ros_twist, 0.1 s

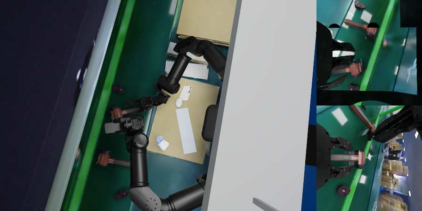R 531 -33 81, 78 45 -43, 50 -87 1, 59. L 534 83 176, 37 13 -92, 34 -94 0, 16. Camera 297 104 1308, 4 -17 -98, -98 -22 0

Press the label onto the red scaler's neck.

right_twist: {linear: {x: -0.010, y: -0.006, z: 0.031}, angular: {x: 0.00, y: 0.00, z: 0.00}}
right_gripper: {position: 0.060}
left_twist: {linear: {x: 0.000, y: 0.000, z: 0.000}, angular: {x: 0.00, y: 0.00, z: 0.00}}
left_gripper: {position: 0.017}
